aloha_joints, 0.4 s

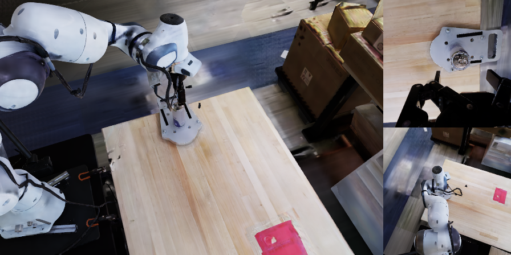R joints 16 20 5 -111 -6 131 27, 578 208 217, -1 -3 -100, 10 99 -3, 88. Camera 401 -429 1048, 18 50 -85, 94 -34 0
[0.272, 0.355, 0.087, -1.937, -0.106, 2.279, 0.480, 1.00]

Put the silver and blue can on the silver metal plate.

[0.267, 0.353, 0.095, -1.933, -0.077, 2.266, 0.460, 1.00]
